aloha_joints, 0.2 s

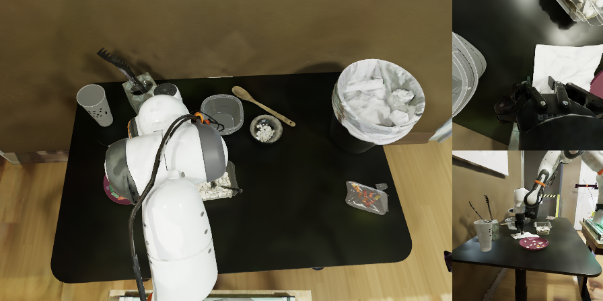R joints 11 50 1 -103 -1 153 -36, 616 129 12, -1 -1 -100, -75 67 0, 50. Camera 33 -48 1137, 45 0 -89, 1 -100 0
[0.196, 0.865, 0.010, -1.797, -0.020, 2.663, -0.633, 0.57]

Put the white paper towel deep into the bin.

[0.196, 0.879, 0.010, -1.793, -0.020, 2.683, -0.635, 0.52]
